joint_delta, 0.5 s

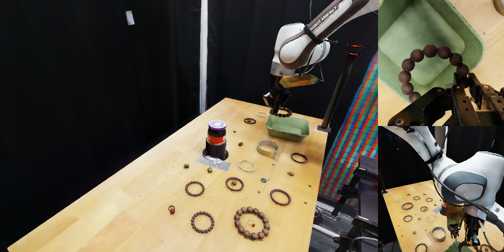R joints -16 21 -2 -119 1 141 15, 555 -189 108, -1 -2 -100, 57 82 -2, 16. Camera 357 658 484, 55 -67 -50, -78 -63 -1

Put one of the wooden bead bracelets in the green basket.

R452488499424530566415484
